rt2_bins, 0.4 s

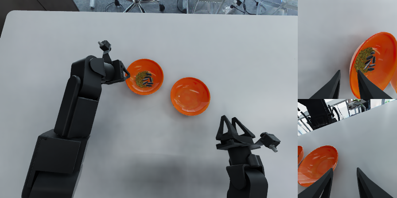R 378 -239 98, 94 -1 -34, -12 -95 -29, 40. L 550 120 46, 21 -46 -86, 2 -88 48, 29. Camera 349 22 552, 21 1 -98, 1 -100 0

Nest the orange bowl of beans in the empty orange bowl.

0 128 128 128 128 128 128 153 128 128 129 128 128 127 255
